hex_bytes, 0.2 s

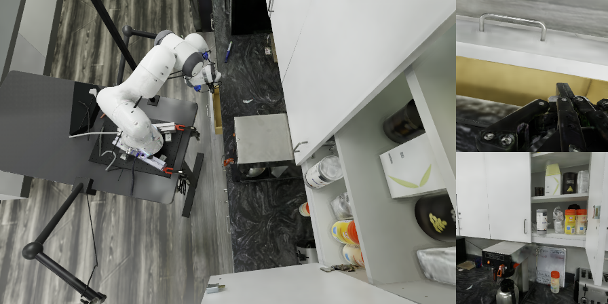R -105 1436 906, 12 99 -9, -20 12 97, 0. Camera 1421, 0 95 31, 100 0 0

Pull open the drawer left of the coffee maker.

80A8058637FC7F27F5FED
